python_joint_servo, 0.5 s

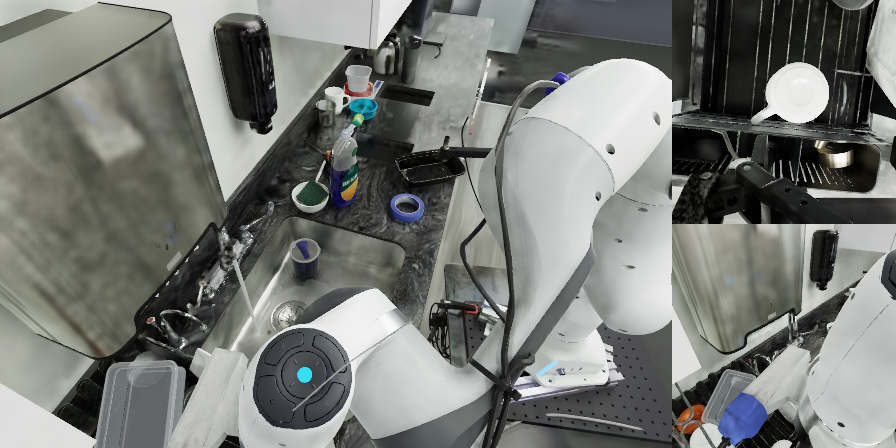R joints 4 13 34 -109 -21 126 -125, 533 353 259, 21 -4 -98, -12 -99 2, 88. Camera 422 471 867, 9 -68 -73, -99 -14 0
arm.servo_j([0.075, 0.227, 0.599, -1.899, -0.359, 2.193, -2.183])
arm.gripper.move(0.088)

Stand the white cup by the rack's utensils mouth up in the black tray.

arm.servo_j([0.073, 0.231, 0.601, -1.912, -0.372, 2.247, -2.228])
